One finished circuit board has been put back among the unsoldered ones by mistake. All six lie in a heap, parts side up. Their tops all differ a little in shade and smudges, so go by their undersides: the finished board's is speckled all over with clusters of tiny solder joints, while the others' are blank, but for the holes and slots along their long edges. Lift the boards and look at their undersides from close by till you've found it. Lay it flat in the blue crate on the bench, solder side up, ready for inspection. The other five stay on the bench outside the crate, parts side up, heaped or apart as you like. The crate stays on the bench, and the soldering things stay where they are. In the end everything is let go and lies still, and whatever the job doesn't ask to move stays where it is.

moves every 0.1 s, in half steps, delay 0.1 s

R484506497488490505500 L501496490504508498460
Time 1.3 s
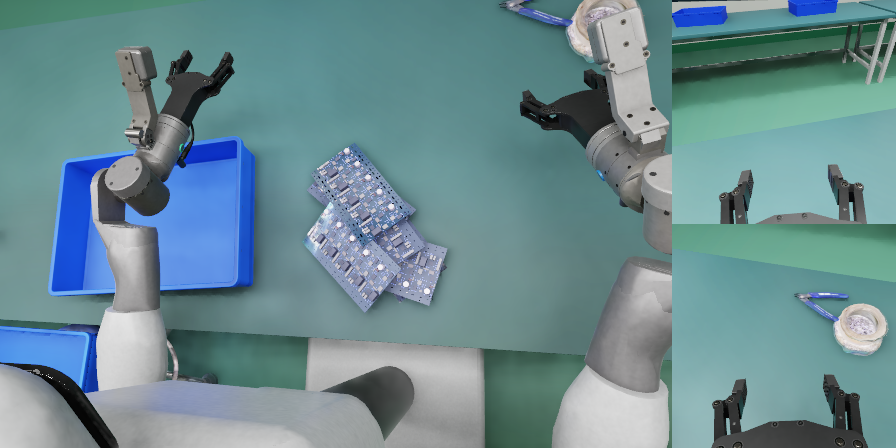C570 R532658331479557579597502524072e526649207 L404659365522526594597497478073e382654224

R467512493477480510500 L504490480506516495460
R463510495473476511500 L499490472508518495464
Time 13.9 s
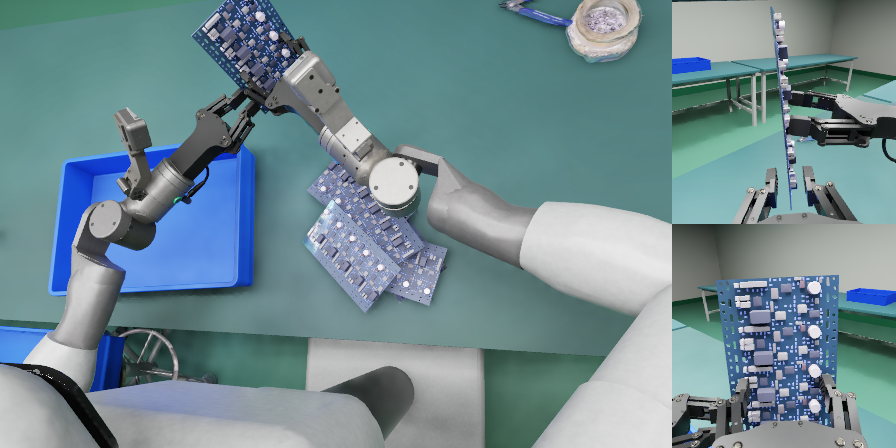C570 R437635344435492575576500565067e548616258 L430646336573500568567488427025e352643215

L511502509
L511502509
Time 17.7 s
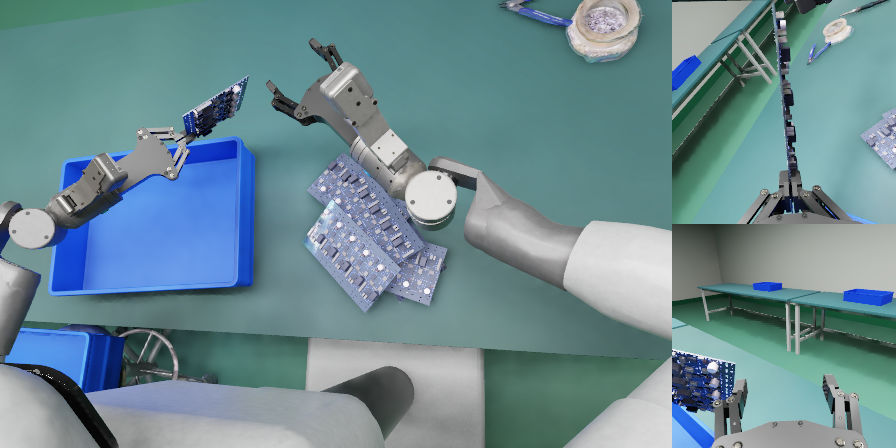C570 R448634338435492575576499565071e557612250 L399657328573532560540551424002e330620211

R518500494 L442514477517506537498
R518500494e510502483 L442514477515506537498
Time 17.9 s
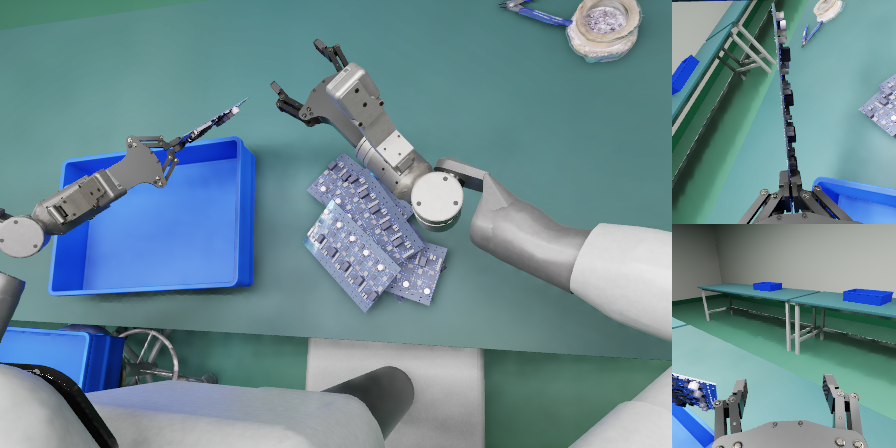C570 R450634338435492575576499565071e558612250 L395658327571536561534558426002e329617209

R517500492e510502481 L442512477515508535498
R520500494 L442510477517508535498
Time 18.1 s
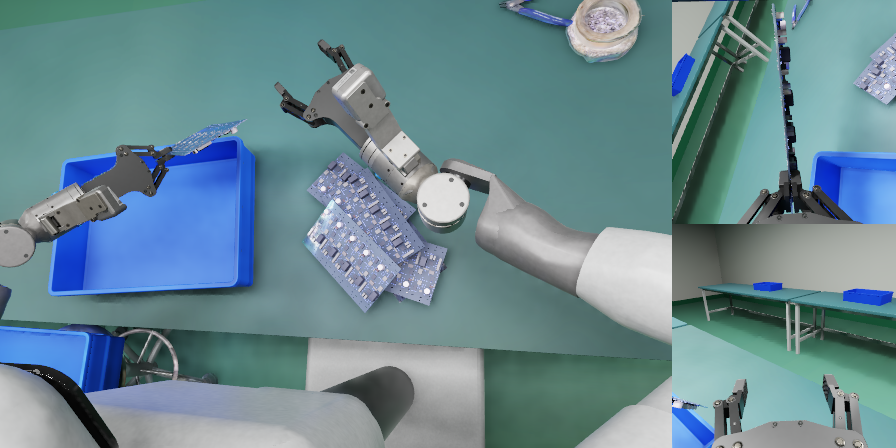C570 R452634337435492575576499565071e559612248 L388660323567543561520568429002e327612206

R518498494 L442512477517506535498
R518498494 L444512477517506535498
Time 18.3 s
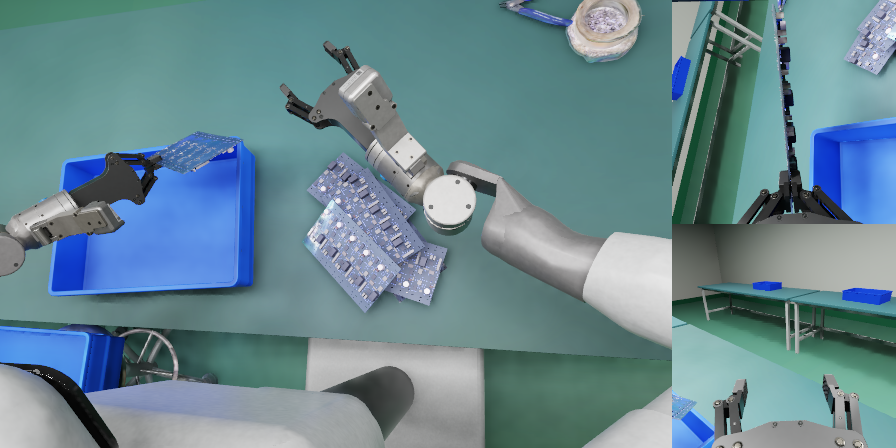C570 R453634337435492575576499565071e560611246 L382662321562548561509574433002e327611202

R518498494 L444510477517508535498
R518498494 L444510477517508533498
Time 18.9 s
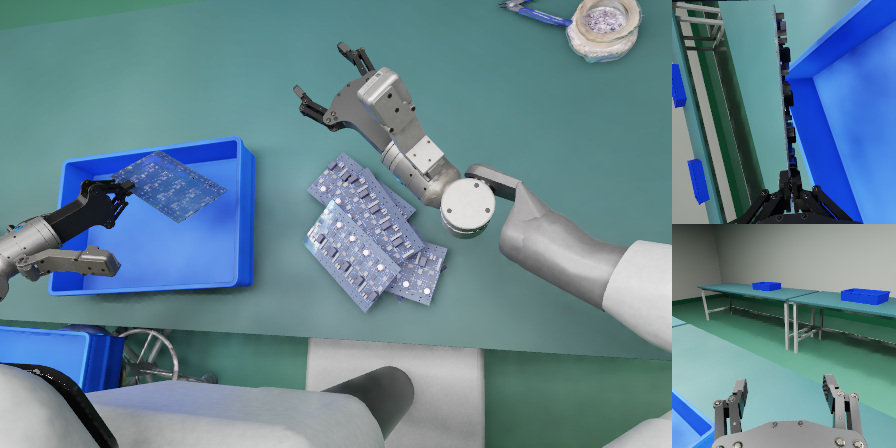C570 R458634335435492575576499565071e563609244 L366668314549558565476581446002e331610192

R512500495 L456554482507502515498
R512498495 L465560487505500508498
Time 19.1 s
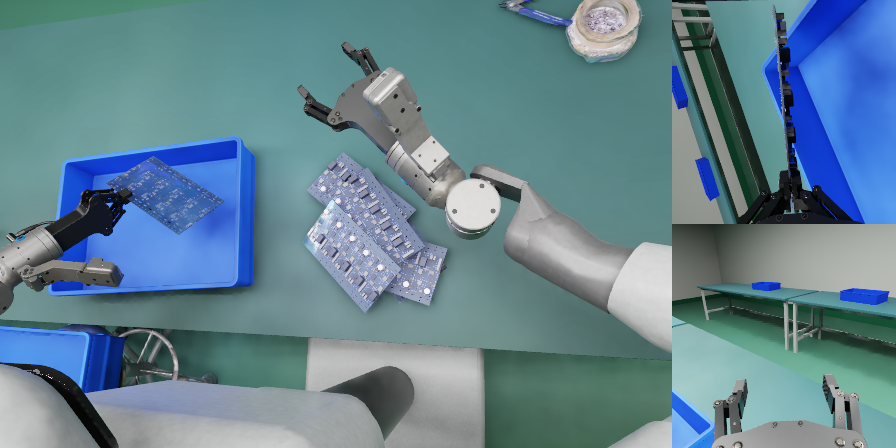C570 R459634335435492575576499565071e563609243 L361673312546559567470581450002e332611190

R512500495 L473564492
R512500497 L477566494
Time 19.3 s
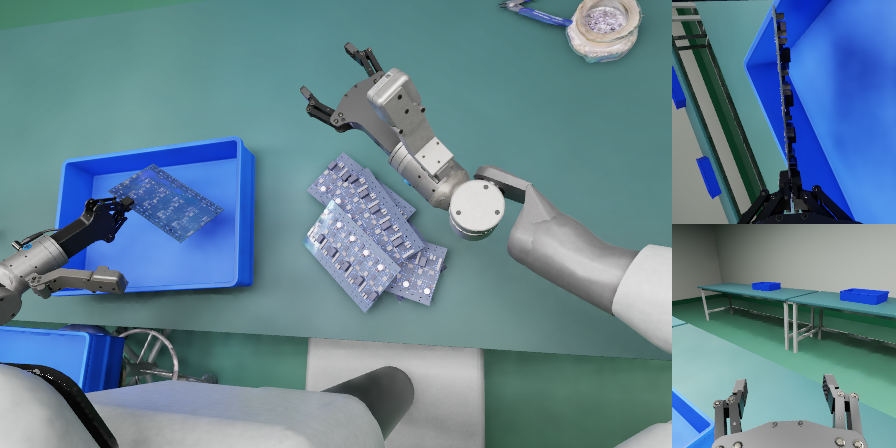C570 R460634335435492575576499565071e564608242 L358679311545559568467581451002e333613189

R508500497 L484546497
R508500497 L486536499
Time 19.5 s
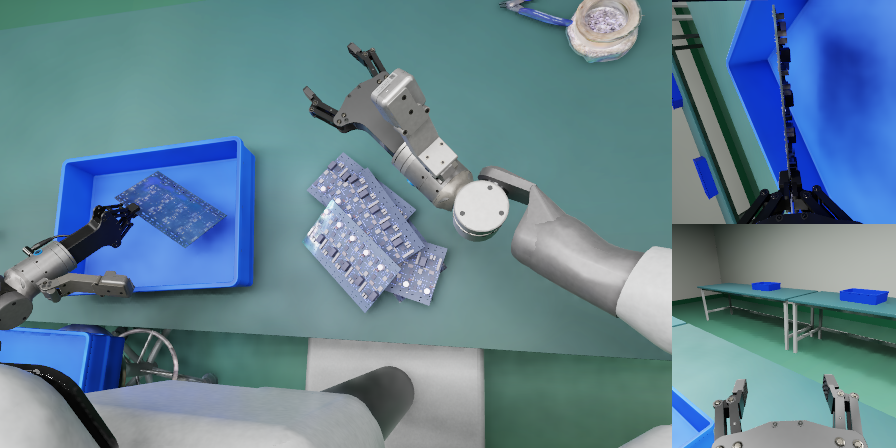C570 R461634335435492575576499565071e564608242 L356687309544559567468581451002e334615191

R506500497 L488532499
R506500497 L488532499
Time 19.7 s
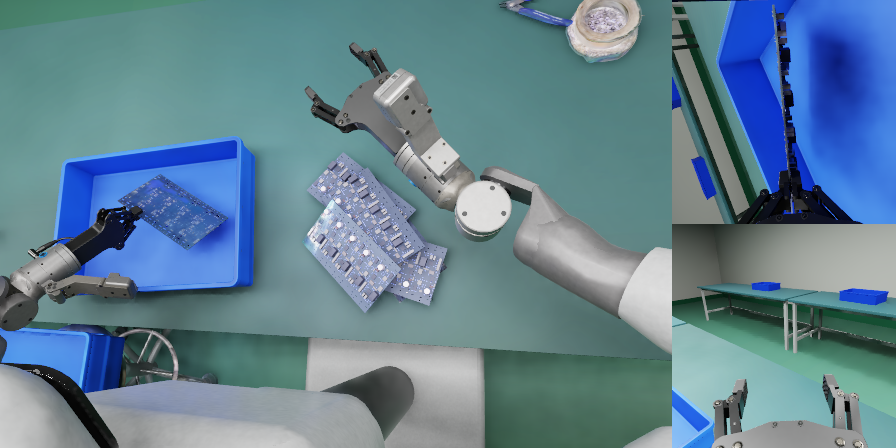C570 R462634334435492575576499565071e565608241 L355689309545559568468581451002e334616191

R506500497 L490526501
R506500497 L492520501
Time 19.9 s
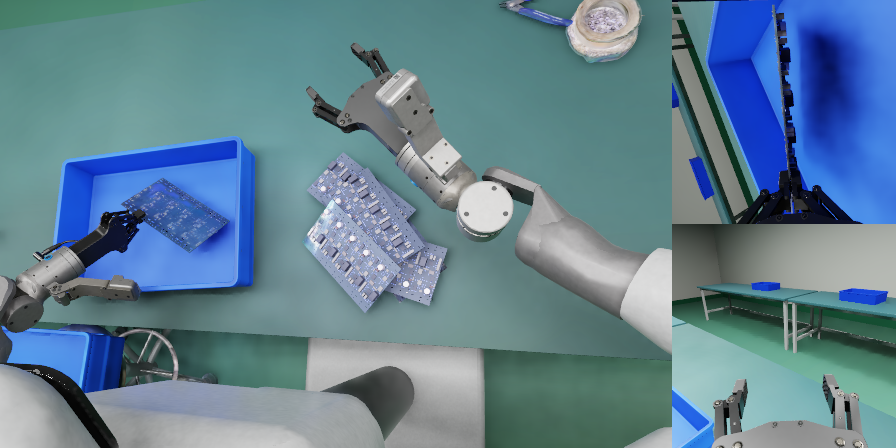C570 R462634334435492575576499565071e565607241 L354693309545559567468581451002e334617192

R504500498 L492516501
L494512501
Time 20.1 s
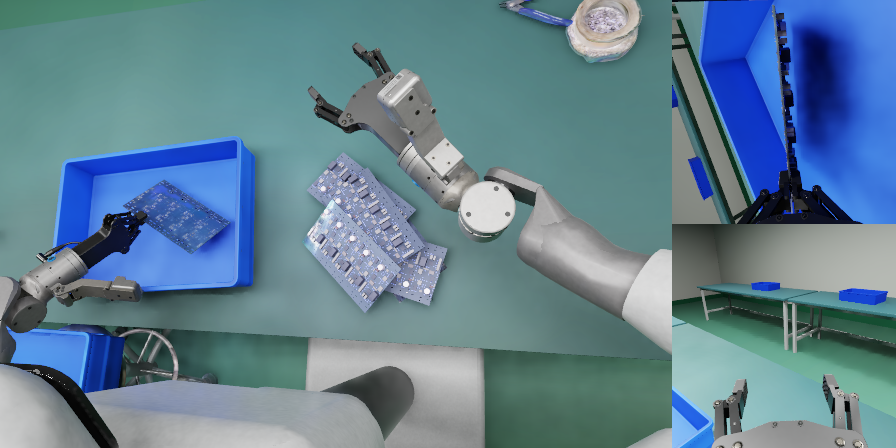C570 R462634334435492575576499565071e565607241 L353695309545559567468581451002e334618193

R502500498 L494510503
L496508502
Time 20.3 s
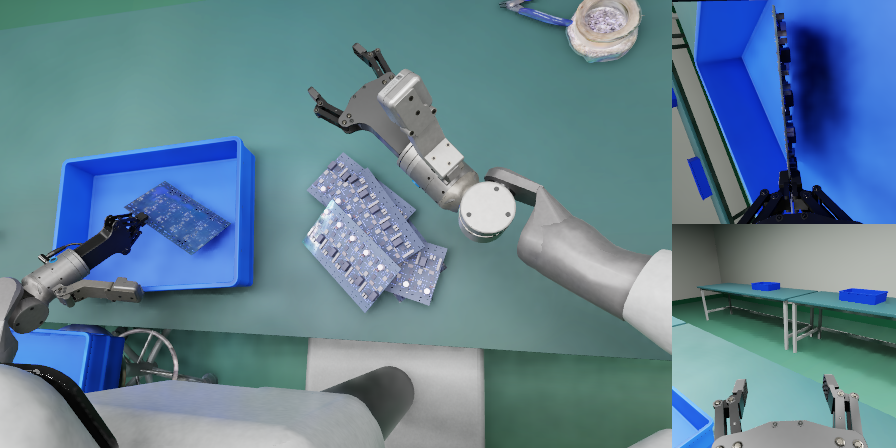C570 R462634334435492575576499565071e565607241 L353696309545559567468581451002e334618193

R504500498 L494508503
L496508500
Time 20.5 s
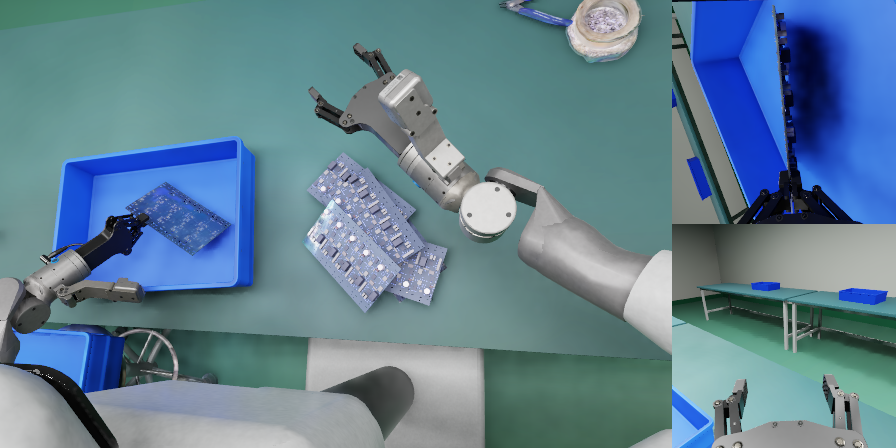C570 R463634334435492575576499565071e565607240 L352698308545559567468581451002e335619194

L496504502
hold
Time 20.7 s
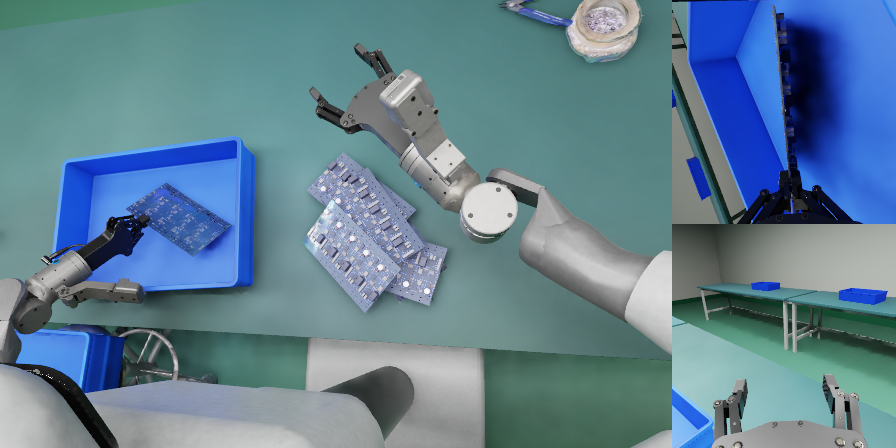C570 R463634334435492575576499565071e565607240 L352698308544559567468581451002e335619194

L498496504
L500496502
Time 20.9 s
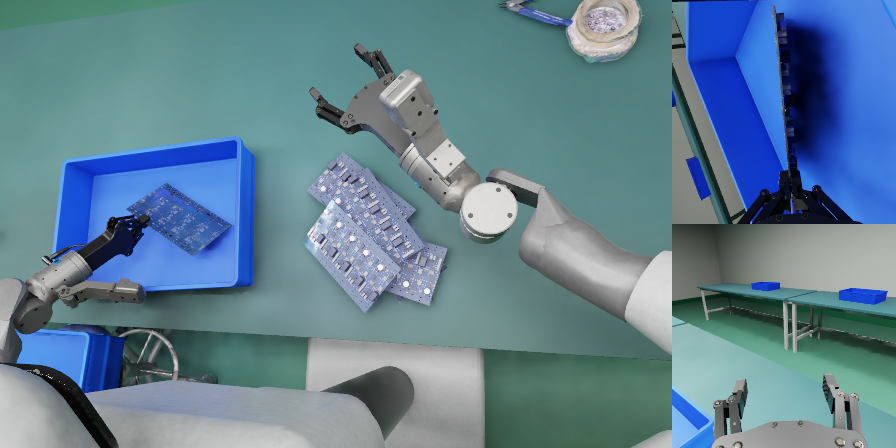C570 R463634334435492575576499565071e565607240 L352698308545559568468581451002e335619194

L500496502
hold
hold
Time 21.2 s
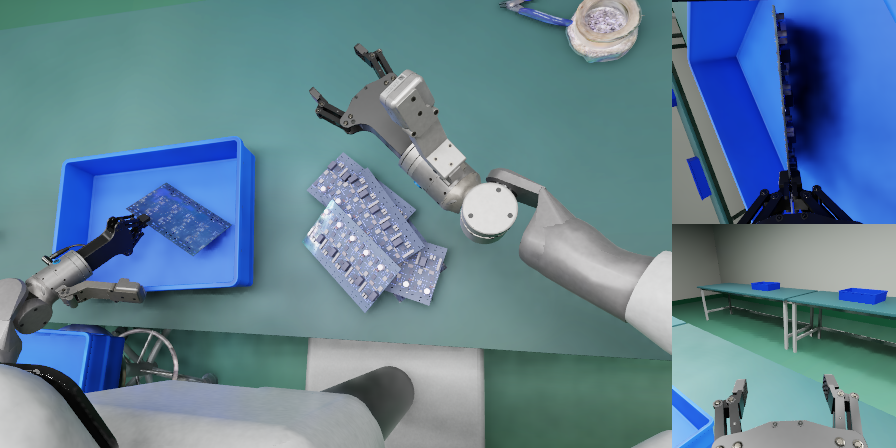C570 R463634334435492575576499565071e565607240 L352698309545558568468581451002e335619194

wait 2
L498502498498500502520
L498506498494500505520
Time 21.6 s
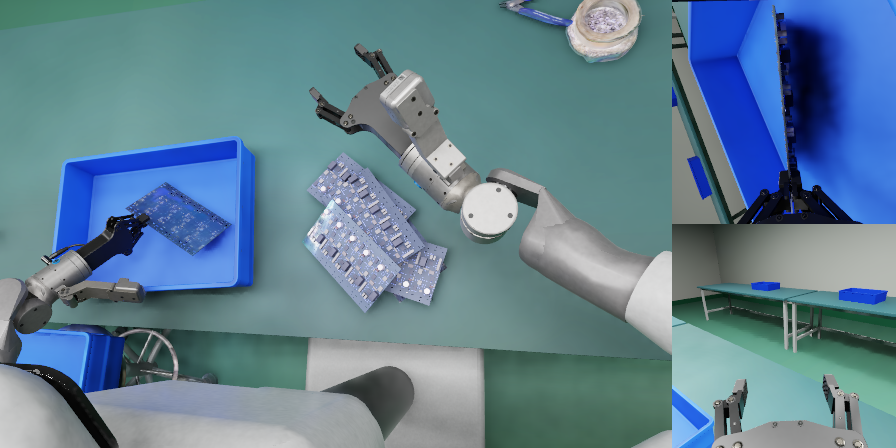C570 R463634334435492575576499565071e565607240 L352698309545558568468581451003e335619194

L493516493487500509516
L493522491481500514500
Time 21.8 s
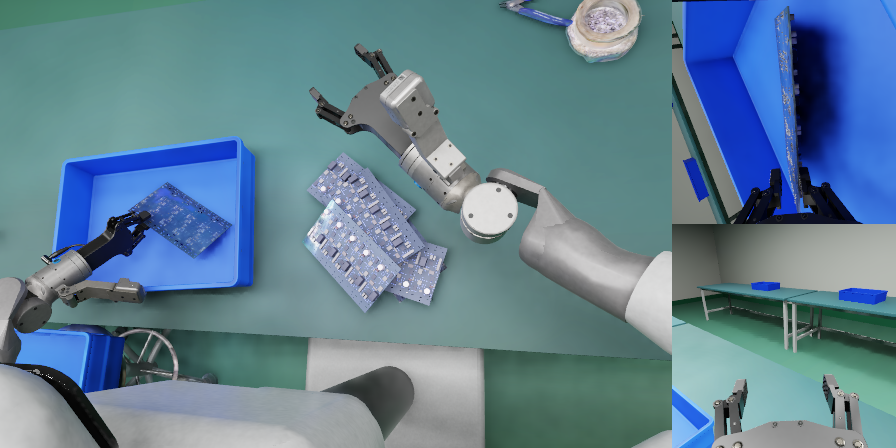C570 R463634334435492575576499565071e565607240 L352699308543561566466579449019e334619194

L491526489477500516500
L493526487477502514500
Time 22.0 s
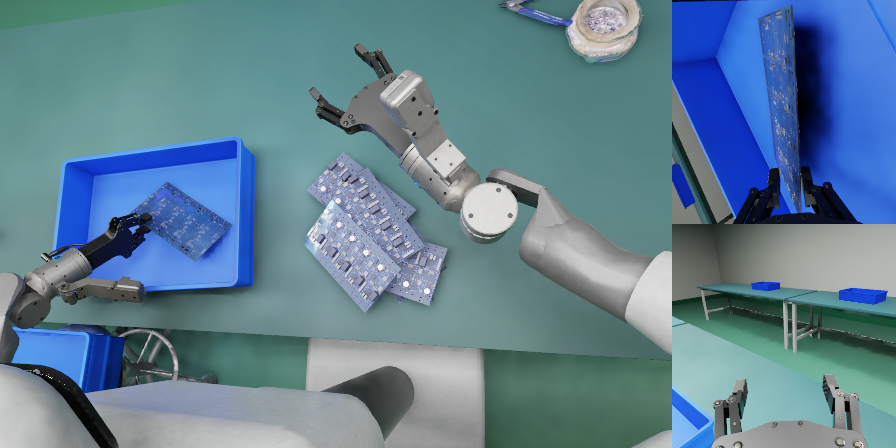C570 R463634334435492575576499565071e565607240 L350702306539570560462571441021e333618196

L491520485483502512500
L488514483489500509500
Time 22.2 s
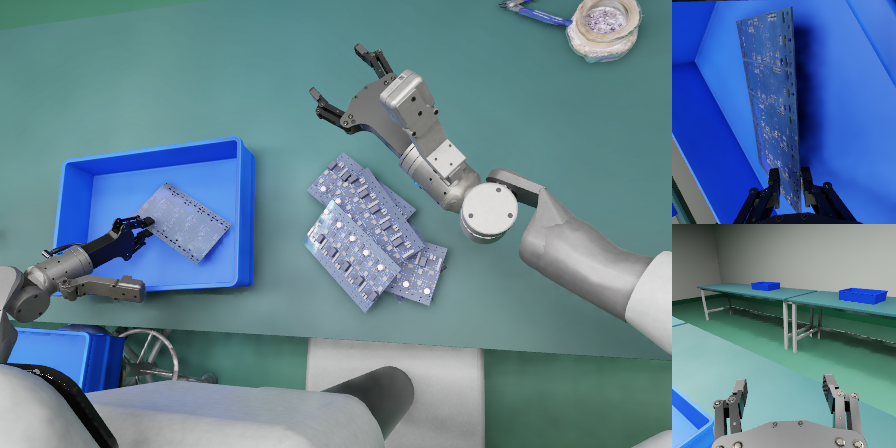C570 R463634334435492575576499565071e565607240 L350704305536575555458566437021e332617197

L486512479492500505500
L484510477494500505500
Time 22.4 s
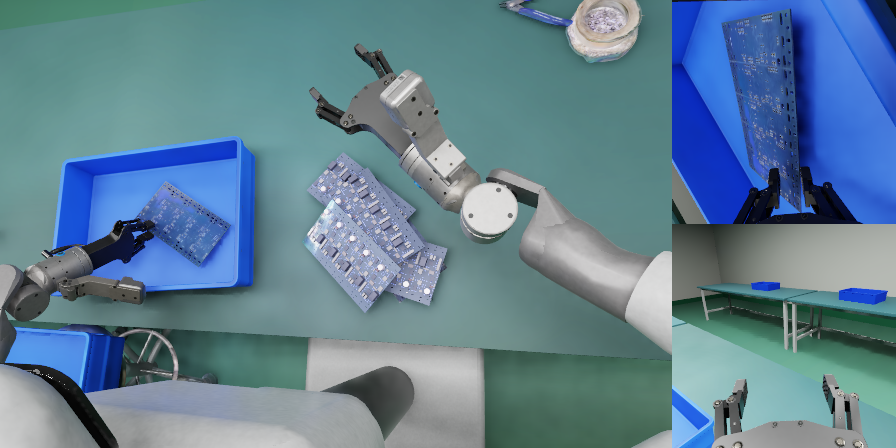C570 R463634334435492575576499565071e565607240 L349705304535577553457564436021e331616197

L479466472
L477422466
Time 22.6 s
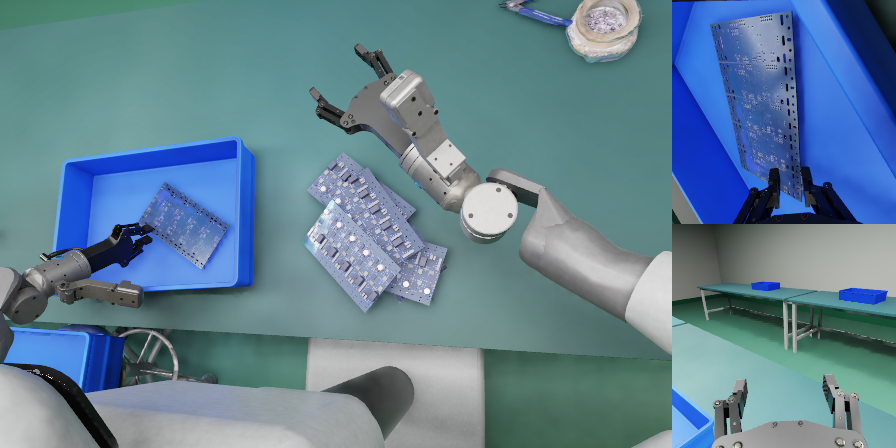C570 R463634334435492575576499565071e565607240 L347705301534578552457562435021e331614195

L484394477
L491390487
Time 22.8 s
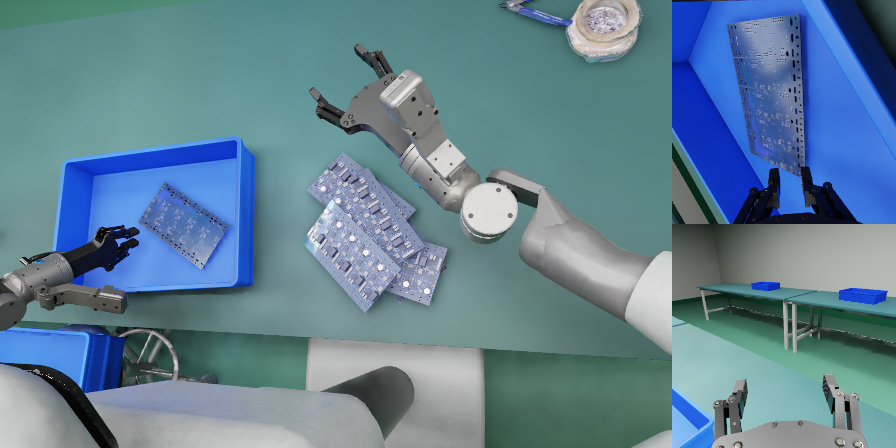C570 R463634334435492575576499565071e565607240 L346696299534578552457562435021e331609191

L495388494
L493388495
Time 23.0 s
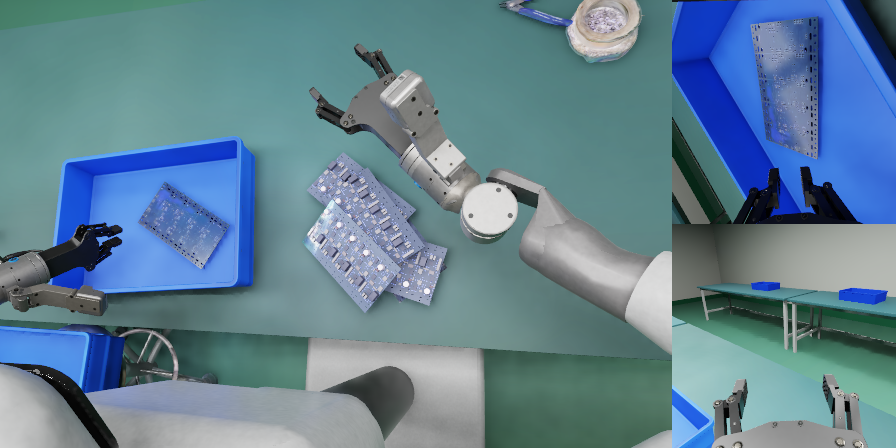C570 R463634334435492575576499565071e565607240 L345684298534578552457562435021e331606187

L496434496
L496480498
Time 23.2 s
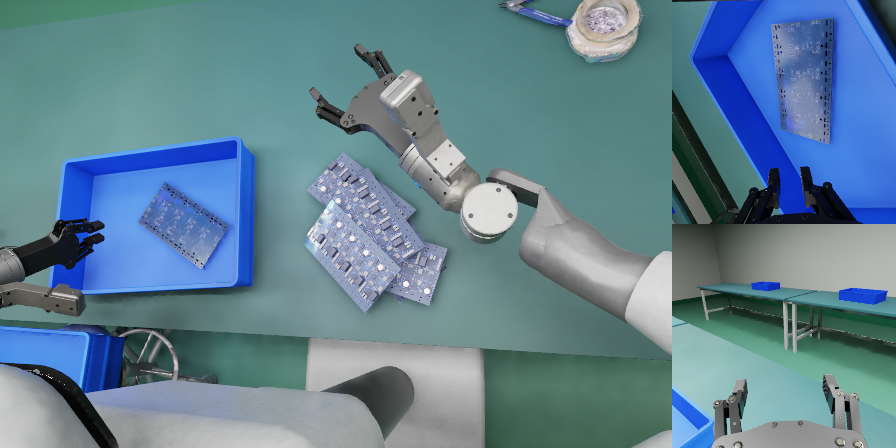C570 R463634334435492575576499565071e565607240 L345674298534578552456562435021e332603185

L498502496
hold
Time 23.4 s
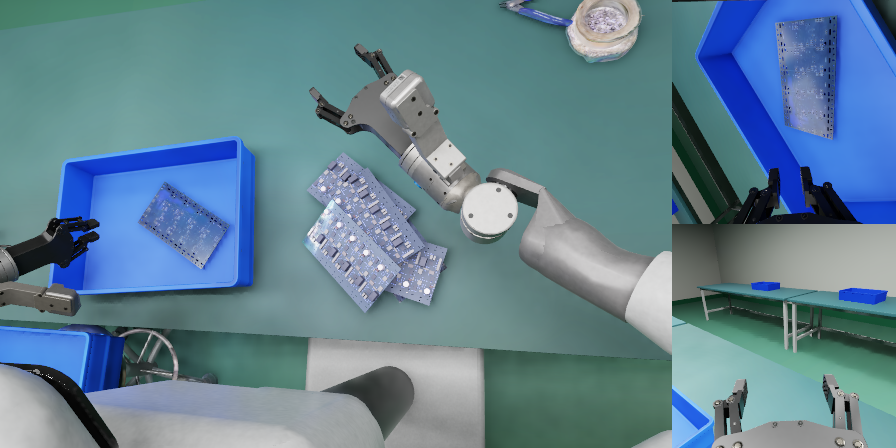C570 R463634334435492575576499565071e565607240 L345673298534578552456562435021e332603184

hold
hold
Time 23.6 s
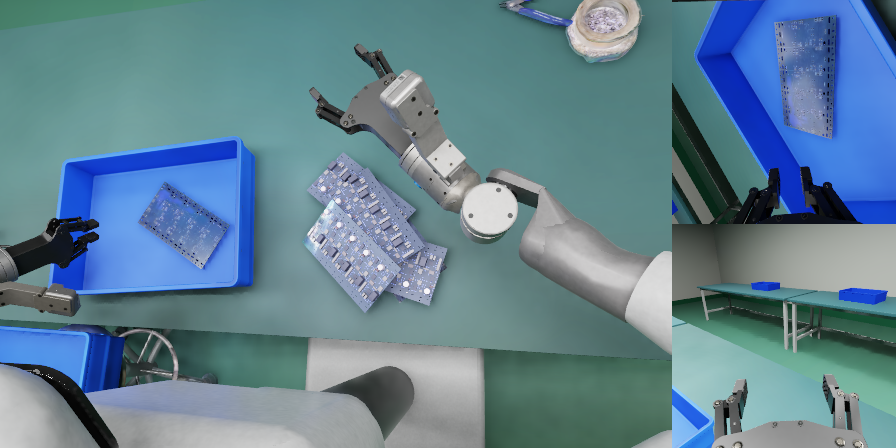C570 R463634334435492575576499565071e565607240 L345673297534579552456562435021e332603184

hold
hold
